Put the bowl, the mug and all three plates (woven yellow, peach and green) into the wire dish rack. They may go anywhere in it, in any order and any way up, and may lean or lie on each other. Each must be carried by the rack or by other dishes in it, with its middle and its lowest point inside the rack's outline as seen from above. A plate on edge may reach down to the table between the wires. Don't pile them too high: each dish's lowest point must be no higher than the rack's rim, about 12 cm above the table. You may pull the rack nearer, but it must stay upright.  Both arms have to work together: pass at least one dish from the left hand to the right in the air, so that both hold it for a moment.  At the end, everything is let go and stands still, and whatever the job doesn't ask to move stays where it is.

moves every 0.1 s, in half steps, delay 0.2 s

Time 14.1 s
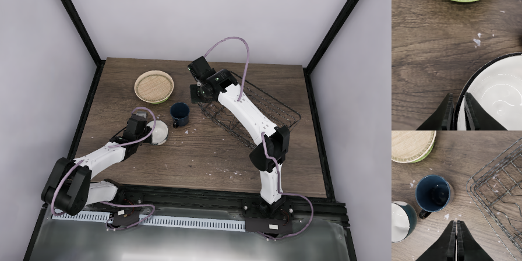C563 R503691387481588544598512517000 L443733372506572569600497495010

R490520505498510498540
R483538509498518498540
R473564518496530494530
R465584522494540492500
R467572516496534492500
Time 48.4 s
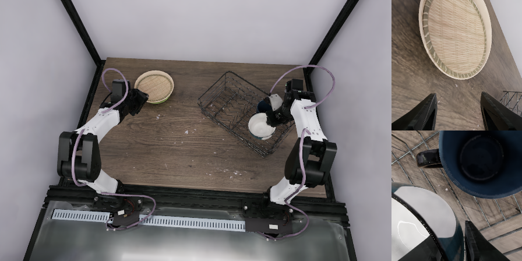C563 R579720371485597520594507534014 L441719402527568568556431547042

R502552502 L486544507486474467500
R502548498 L488548507486478471500
R502540498 L498544506486482475500
R502534498 L508538505489486479500
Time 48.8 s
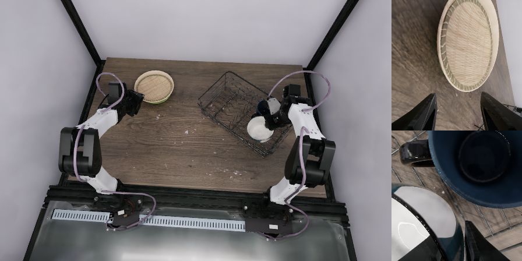C563 R579726372486596522594506534014 L436723405527568568542428555042

R502530496 L510536505491488481500
R501530492 L508532505491490483500
R501530490496504502490 L506530506491490483500
R501530488496504502490 L506530506491490485500
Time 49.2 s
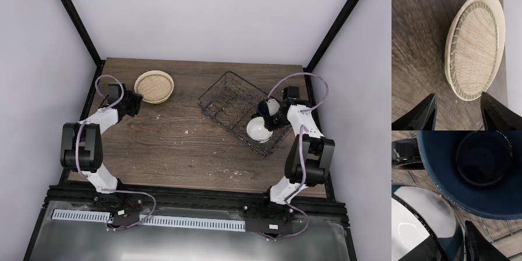C563 R579728373486596524594505534014 L436726407527568568535427558042

R501528488496504502490 L506526506493492484500
R501526488496504502490 L510518503493494486500
R501524488494504502490 L510514501495496488500
R501522490494504502490 L512510499495496490500
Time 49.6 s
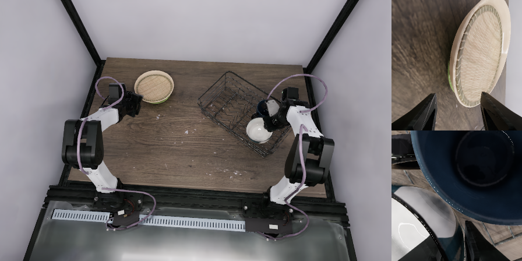C563 R579729373486596524594505534014 L435729408527568568531427561042

R501520488494504502490 L512510497496496492500
R501518490496504502490 L512510497496496492500
R501516490496504502490 L512512497496498492500
R501516490496504502490 L512512497494498492500
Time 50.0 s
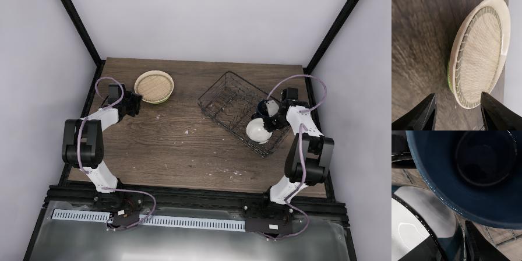C563 R579730373486596523594506534014 L435729408528568568530427561042

R501516490496504502490 L512512495494498492500
R501516490496504502490 L512512495494498492500
R501516490496504502490 L512512495494498492500
R501516490496504502490 L512512495494498492500
R501512490 L512512495494498492500
R502506494 L512512495494498492500
L512512495494498492500
